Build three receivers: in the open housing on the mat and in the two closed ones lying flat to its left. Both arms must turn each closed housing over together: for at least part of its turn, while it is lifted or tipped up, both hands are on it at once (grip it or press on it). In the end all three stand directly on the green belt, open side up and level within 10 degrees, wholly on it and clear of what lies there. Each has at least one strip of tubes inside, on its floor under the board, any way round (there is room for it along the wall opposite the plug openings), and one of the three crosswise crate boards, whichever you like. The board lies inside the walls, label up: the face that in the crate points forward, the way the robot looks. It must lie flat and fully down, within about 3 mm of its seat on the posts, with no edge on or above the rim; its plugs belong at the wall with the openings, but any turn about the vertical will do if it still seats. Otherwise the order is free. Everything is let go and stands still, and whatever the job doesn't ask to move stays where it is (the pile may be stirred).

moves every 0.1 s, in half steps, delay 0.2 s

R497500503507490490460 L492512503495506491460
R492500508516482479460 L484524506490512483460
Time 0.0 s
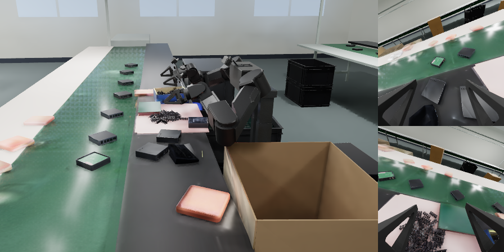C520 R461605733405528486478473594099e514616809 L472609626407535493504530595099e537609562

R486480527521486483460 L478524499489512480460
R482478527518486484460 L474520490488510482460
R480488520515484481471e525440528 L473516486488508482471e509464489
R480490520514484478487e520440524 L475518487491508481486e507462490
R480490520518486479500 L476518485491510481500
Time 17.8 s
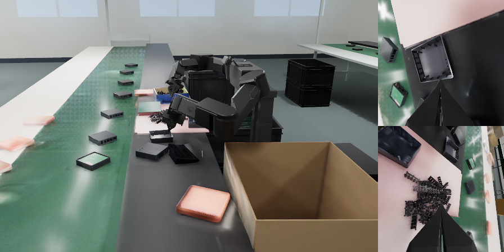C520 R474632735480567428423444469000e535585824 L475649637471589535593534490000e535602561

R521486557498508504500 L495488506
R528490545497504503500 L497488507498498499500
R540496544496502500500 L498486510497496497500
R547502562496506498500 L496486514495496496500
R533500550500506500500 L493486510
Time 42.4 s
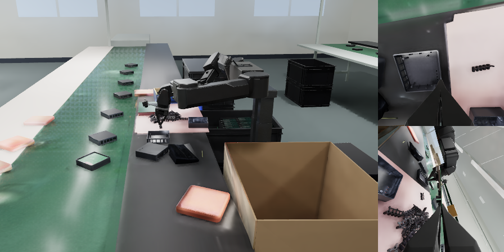C520 R495623724453500412470406516002e545587828 L462648659482598499503501600000e499584597

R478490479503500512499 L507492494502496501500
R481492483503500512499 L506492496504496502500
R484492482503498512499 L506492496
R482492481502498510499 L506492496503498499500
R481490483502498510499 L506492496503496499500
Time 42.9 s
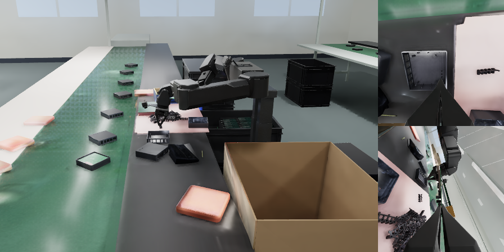C520 R493623719454500411473405513002e538590826 L462648656482598498496502600000e500584595

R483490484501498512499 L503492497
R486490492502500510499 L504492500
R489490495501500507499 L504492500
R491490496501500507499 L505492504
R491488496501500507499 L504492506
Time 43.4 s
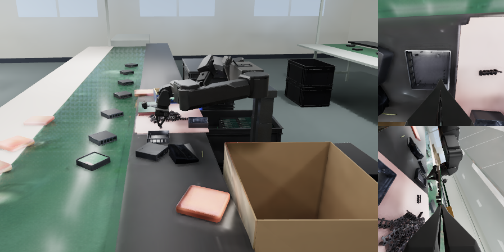C520 R491623716454501411475404512002e535591825 L462648654483598497494502600000e501584594

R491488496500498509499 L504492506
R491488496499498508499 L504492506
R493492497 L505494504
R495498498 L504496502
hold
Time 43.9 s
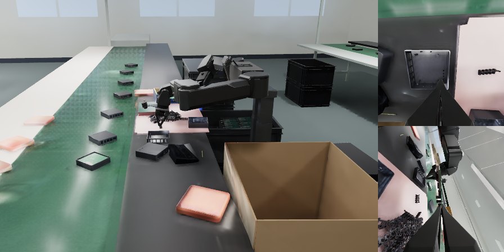C520 R490622716454499411477403512002e534591825 L463648655483598498494501600000e501584594

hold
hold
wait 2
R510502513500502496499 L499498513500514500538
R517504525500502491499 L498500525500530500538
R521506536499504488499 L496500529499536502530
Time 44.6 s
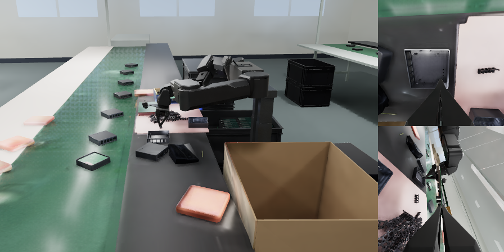C520 R490622716455499411478403512002e536590825 L463648656483599500499499600008e501584594

R524510539499508487499 L490496526496536505509
R531512534498506484499 L488494527496536505500
R534516532497504481499 L488496527498536504500
R533516534497504481499 L487498529498534504500
R530516535497506481499 L483496528496532505500
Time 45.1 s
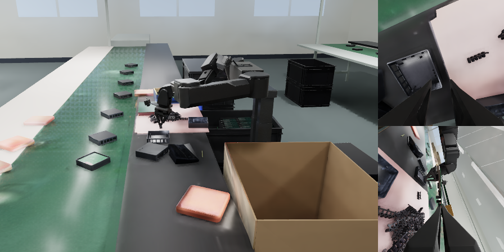C520 R494622724452501412473405513002e544587828 L465648664485599507534498594037e501581595

R523512521499504487499 L481496529496534505500
R516510509500502489499 L480496530498534504500
R513506499499500493499 L480498526498532504500
R512502499496500494499 L479498528496534505500
R512504499498500495499 L481496529496534505500
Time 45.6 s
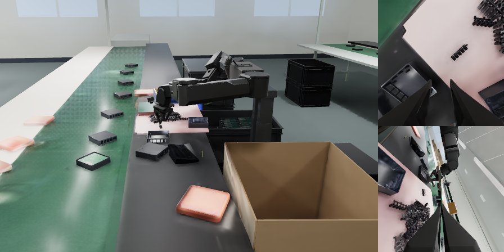C520 R496624728450504413468406514002e551585829 L464649672488598513563497578037e499580598

R512506499499500493499 L478496530498534505500
R509506500498500495499 L477496527498532505500
R505504502 L477498527496532505500
R503504503 L478498530496534505500
R502500501 L478498530498532505500
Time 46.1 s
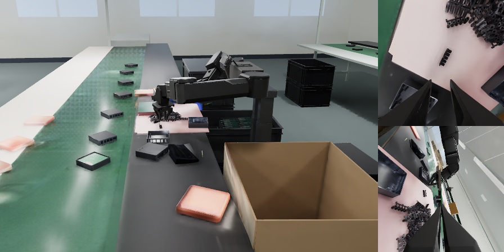C520 R498624728451504413466407515002e551585829 L464649679493598516585498552037e497580602

L478498514498516505500
L479498513498514504500
L482498516498520504500
L478498519496520505500e489484535
L481500513496510505500e492482527
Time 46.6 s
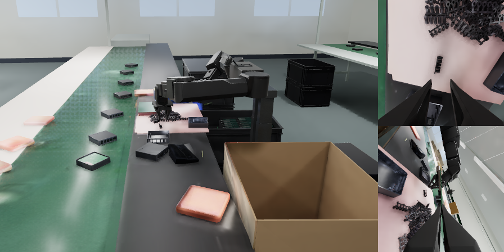C520 R498624728451504413466407515002e551585830 L464649684496598518595498531037e495579606

L481498509496508505500
L484496511498514504500
L483498514498516504500
L482498516498514505500
L482498512498508505500
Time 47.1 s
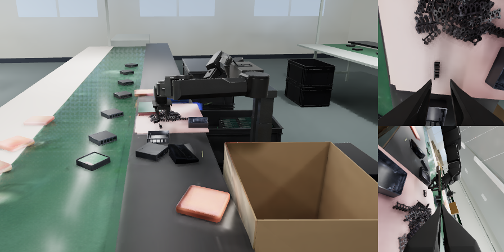C520 R498624728451504413466407515002e551585830 L464649688499598518599498517037e494578610

L484498506
L484498502
L485498500
L487498501
L490498502
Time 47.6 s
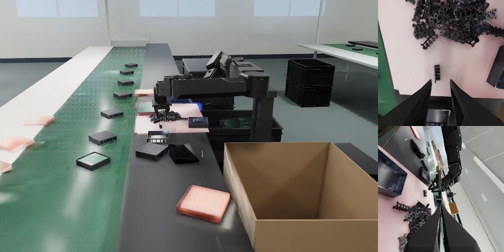C520 R498624728451504413466407515002e551585830 L463649689498598518599499513037e493578612

L493498501
L496500500
hold
hold
hold
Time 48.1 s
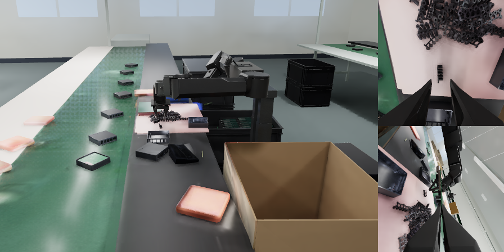C520 R498624728451504413466407515002e551585830 L461649689497598517599500513037e493578613

hold
L498504499
L498512499
L500516500
L503520499
L504522500
L504526500
L506530501
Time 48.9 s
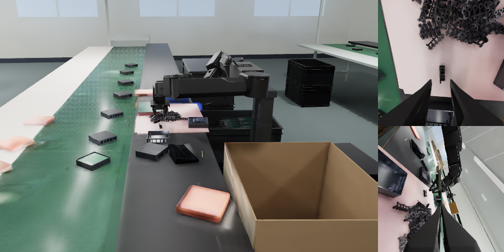C520 R498624728451504413466407515002e551585830 L460650689495598517599503513037e493578613

L506530501
L508528501
L508528501
L508530501
L508530501
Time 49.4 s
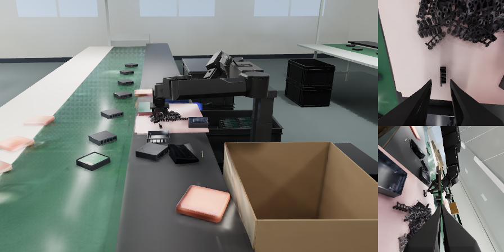C520 R498624728451504413466407515002e551585830 L460654689495598517599503513037e493580614

L508528501
L508528501
L508528501
L509528500
L508526501
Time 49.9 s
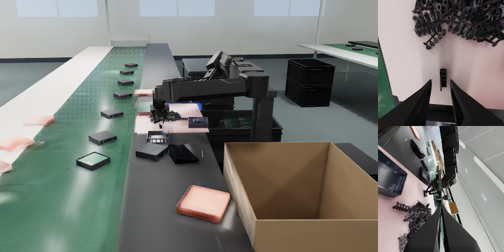C520 R498624728451504413466407515002e551585830 L460657689495598517599502513037e492582614

L508526501
L508526501
L510524502
L508524501
L508522501
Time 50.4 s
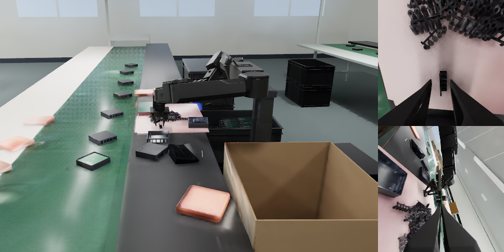C520 R498624728451504413466407515002e551585830 L460660689495598517599502513037e492583615

L509524500
L508524501
L508520501
L500500500500500500500
hold
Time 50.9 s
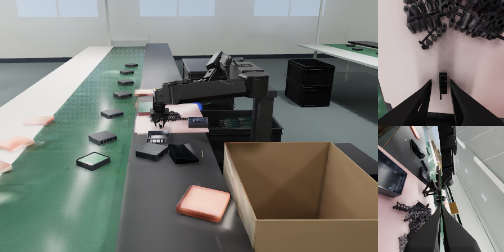C520 R498624728451504413466407515002e551585830 L460662689496598517599502512037e492585615

hold
L502504501
L502504501501500498463
L501504498500500500463
L501502498500500500477
L503502499501500498489
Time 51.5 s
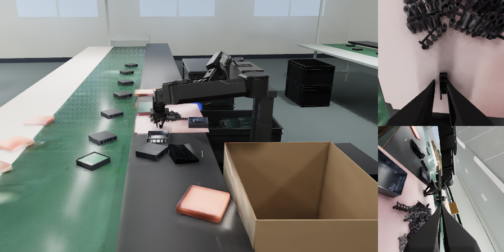C520 R498624728451504413466407515002e551585830 L459662688495598517599503512011e492584615

L504472500501500498489
L503444499501498498489
L500426496502490501490
L499416488503482503490
L505448474502474501490
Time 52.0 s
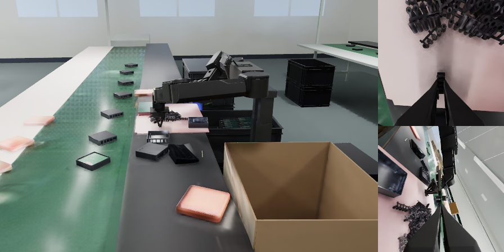C520 R498624728451504413466407515002e551585830 L459655688496599516599501517011e492582613

L509478469502468501490
L515494467501466498490
L518494469501468498490
L516494470503468499490
L516492470503466499490
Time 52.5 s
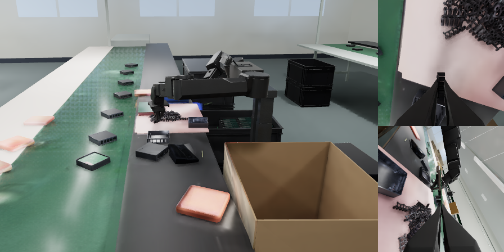C520 R498624728451504413466407515002e551585830 L458650681489598514588503547011e495578607

L515492472503466499490
L516492474503468497490
L515494472503466497490
L511494470503466499490
L515496472501466498490
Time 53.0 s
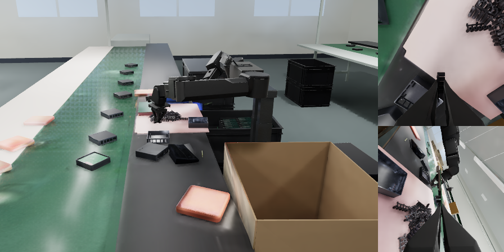C520 R498624728451504413466407515002e551585830 L458649673485598510567502575011e498578602

L514496473503466499490
L514496473503466499490
L516500470503466497490
L517504472503466497490
L517506472502466496490
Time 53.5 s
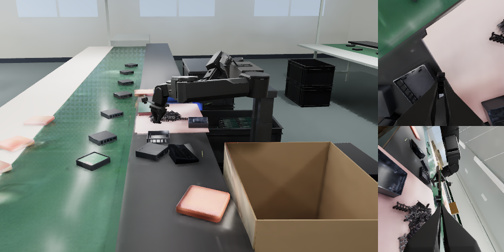C520 R498624728451504413466407515002e551585830 L458647665482598505537502593011e499578599

L515504476502470496490
L513502480503474497490
L512502483503478497490
L511504490503490497490
L512504492503492497490
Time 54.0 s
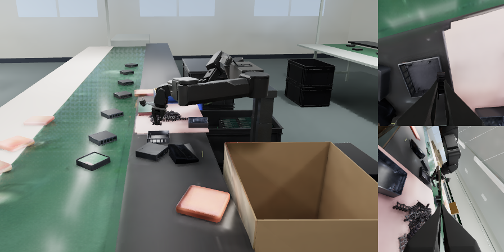C520 R498624728451504413466407515002e551585830 L459648658481598500509502600011e500580597

L512504488502486496490
L511504485502484496490
L510504487503484499490
L510504491503488499490
L512504497
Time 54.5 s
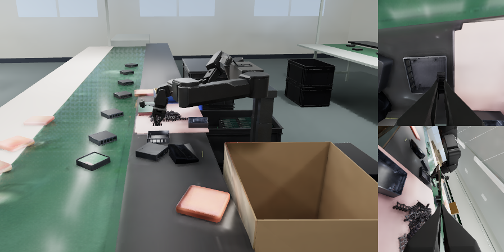C520 R498624728451504413466407515002e551585830 L459647655481598498496501600011e500582596

L511504500
L509502500
L511504500
L507502499
L504502500
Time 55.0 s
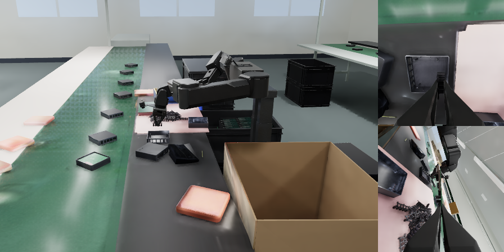C520 R498624728451504413466407515002e551585830 L459648655482598498494500600011e500583595

hold
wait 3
L502522501500502500490
L502540501
L504544500499504497490
L501534498
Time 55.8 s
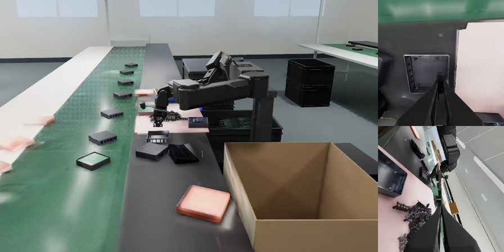C520 R498624728451504413466407515002e551585830 L461651655483598499495500600011e500585595

L491524496
L494526495
L494518495
L492514494
L490514493
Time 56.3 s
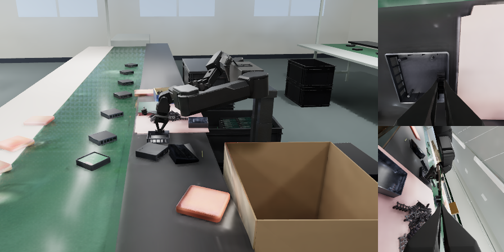C520 R498624728451504413466407515002e551585830 L462657656484599501497499600011e500591595

L492520494
L490518493
L488518492
L487512494
L488508492
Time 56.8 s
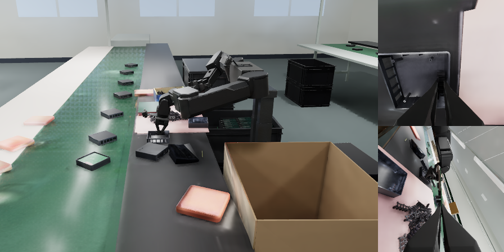C520 R498624728451504413466407515002e551585830 L462661656483599501498499600011e500593595

L489504495
L489502495
L489502495
L489502495
L493502497
L496500498
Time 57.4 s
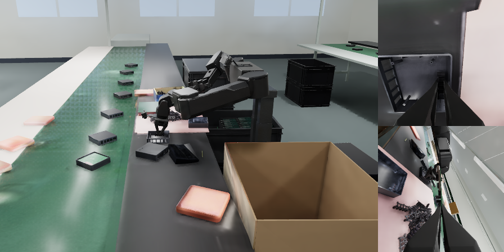C520 R498624728451504413466407515002e551585830 L461661655483599500496500600011e500593595

hold
hold
L499500502500500500514
L499500502500500500508
L499500502500500500506
hold
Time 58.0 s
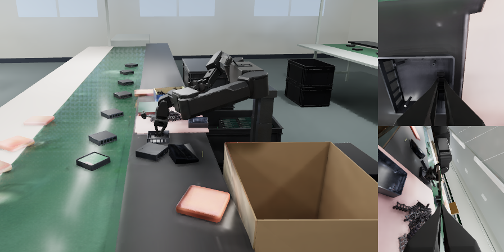C520 R498624728451504413466407515002e551585830 L461662655483599499496500600020e500593595

hold
hold
R482504477508502501499 L500488500
R462506452514502502499 L500476500
R457492429514494508499 L500468500
R466482448508496512499 L497468501
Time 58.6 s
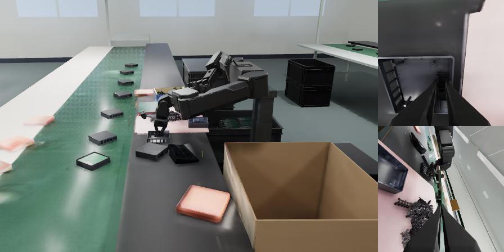C520 R495628726448512415463407510002e547586828 L461661655484599499496500600019e500593595

R467488457509500509499 L499466502
R458498453514502508499 L504464500
R451488432512498512499 L504456502
R463490451508498508499 L505466502
R461492459509500509499 L511466496502502505500
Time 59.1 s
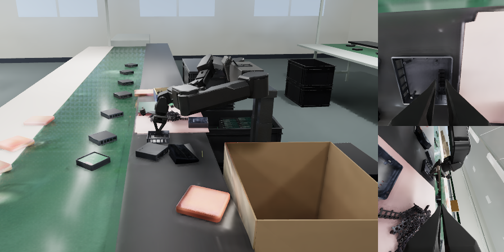C520 R488628714448518417468405500002e531590823 L460656654483599499495500600019e500589595

R452498455515506511499 L518462488501502507500
R447496433515502511499 L519452482500502509500
R469490447506498507499 L510460487501502507500
R464490458507502510499 L515460485502504510500
R454498456513506515499 L523458477501502513500
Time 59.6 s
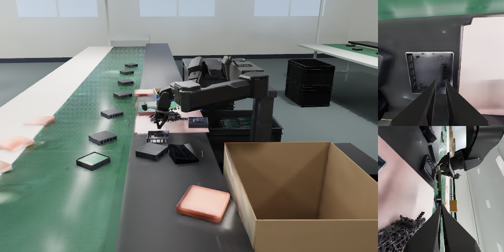C520 R481629698448525418473404488002e512592811 L462649652479598498495501600019e502584592

R450498430514502517499 L527448468502502516500
R472490446506498511499 L516460483501504512500
R472494455506504516499 L516462483501502512500
R466500452510510522499 L519456478501502513500
R474508425510504522499 L525446469500502515500
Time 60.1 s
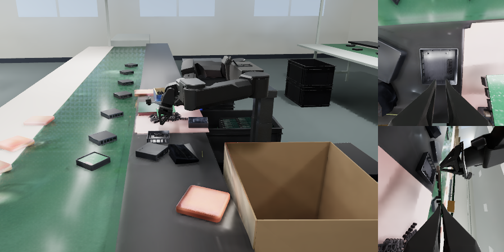C520 R473632690441528424481404480002e498594797 L465642648471596498495501600019e507581585

R488514418510500522499 L524444467501502518500
R484524438509504519499 L525450474501504518500
R486528448506504516499 L524456476500502515500
R490522463506504511499 L518464484500502511500
R492522473504502506499 L511476494501504507500
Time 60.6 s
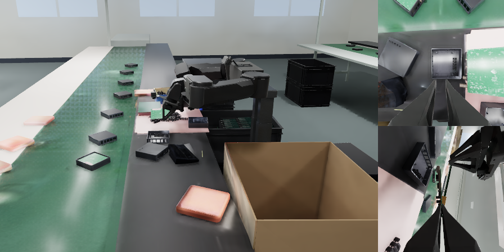C520 R470634673434521428498404474002e488598782 L470633640461592497495501600019e513577580

R493518477 L506484496
R491520481 L504488495
R495516482501502503499 L503488497
R493512486 L503488497
R496512485 L503488497
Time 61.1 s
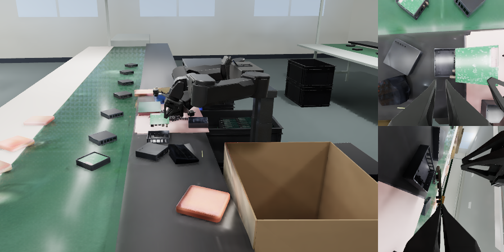C520 R470638668433521429500404472002e485602775 L471632640460591498495501600019e515575578

R494512484 L503490497e507484499
R494510484503500503499 L503494499e504484500
R494510489 L503496499
R494506493 L501504498
R493504497 L503506499
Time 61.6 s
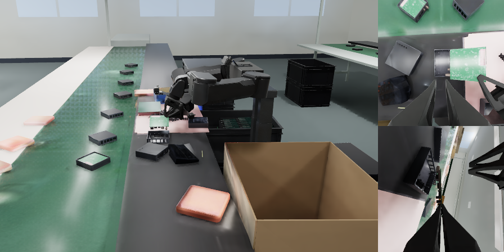C520 R470641666433521429500404471002e484604772 L471629640457590499496500600019e516574577

R495502498 L503506499
R495502498 L503504499
R495502496
R495502498
R497500497
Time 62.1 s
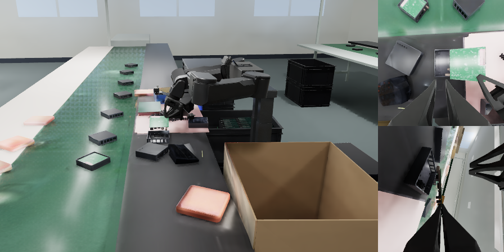C520 R469641666432521429500404471002e484604771 L471630640458591499496500600019e516574577

hold
hold
hold
hold
hold
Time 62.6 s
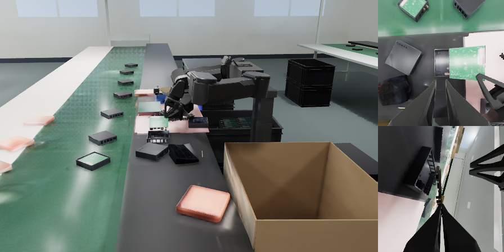C520 R469641665432521430501404471002e484605770 L471630640458591499496500600019e516574577

hold
R500510485
R501516472
R504520467502498501499
R503514477
R498510486
R497510488
R500508485
